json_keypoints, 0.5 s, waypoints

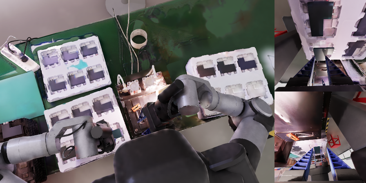R 210 -47 164, -11 50 -86, -99 -4 11, 50. L 221 79 129, 1 -16 -99, 100 4 0, 38. Camera 129 -1 1085, 24 -8 -97, -31 -95 0
{"right": {"points": [223.6, -107.0, 266.9, 244.6, -45.5, 160.2, 175.4, -48.4, 167.6]}, "left": {"points": [219.3, 98.3, 247.1, 249.5, 80.1, 128.9, 192.0, 77.5, 128.6]}}

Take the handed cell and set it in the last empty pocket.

{"right": {"points": [223.6, -107.2, 267.2, 245.0, -45.9, 160.4, 175.1, -48.7, 167.9]}, "left": {"points": [214.4, 93.1, 239.4, 236.5, 74.7, 121.0, 194.9, 73.0, 120.8]}}
